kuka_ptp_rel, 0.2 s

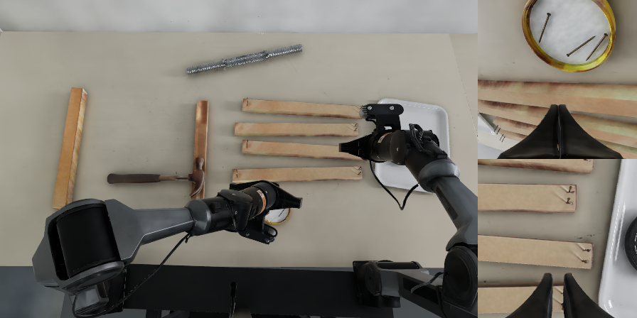R joints 0 82 -40 3 30 -2, 296 -307 109, 36 -1 -93, -2 -100 1, 9. L joints -69 105 -56 50 15 82, 203 -85 78, 38 -43 -82, 31 89 -32, 0. Camera 1 4 851, 34 -1 -94, -2 -100 0

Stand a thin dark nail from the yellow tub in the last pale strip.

R: GRIP(8.0)
L: PTP_REL {A1 -3.12, A2 1.43, A3 -1.38, A4 -0.84, A5 3.54, A6 6.42}
